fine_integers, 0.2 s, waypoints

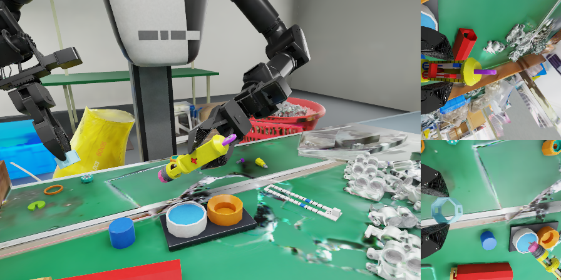R 217 -297 139, 35 29 -89, 94 -13 33, 42. L 428 -58 169, 55 -79 -27, -31 -49 81, 33. Camera 835 -222 366, -85 39 -34, 42 91 -2
21714,-29670,13920,22299,20505,7296,4157,42782,-5788,16891,19259,354,8062,3283

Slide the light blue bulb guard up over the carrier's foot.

21425,-28758,14881,22122,20203,8203,2578,42403,-5792,16794,19099,719,7456,1656
